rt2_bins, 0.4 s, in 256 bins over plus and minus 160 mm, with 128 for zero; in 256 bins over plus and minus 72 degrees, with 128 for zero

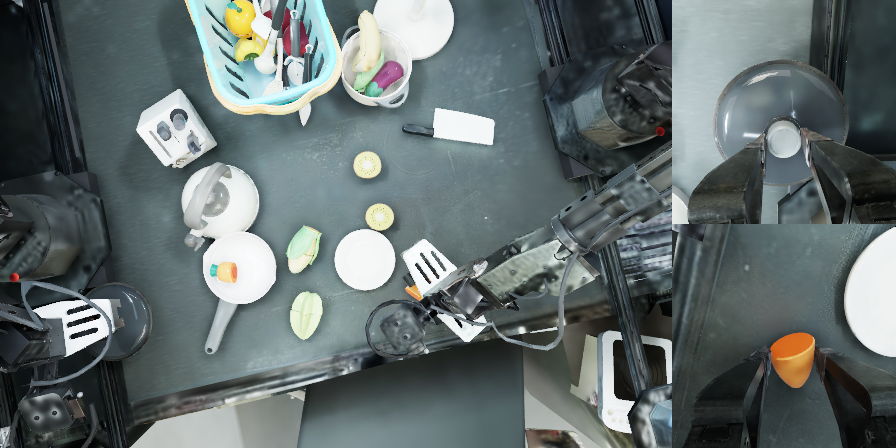R -217 -98 23, -10 24 -96, 93 38 0, 31. L -151 371 94, -17 -2 -99, -6 100 -1, 25. Camera -118 20 727, 5 -2 -100, -22 -97 0

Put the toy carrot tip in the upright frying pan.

0 141 153 163 129 127 124 186 128 128 128 128 128 128 208
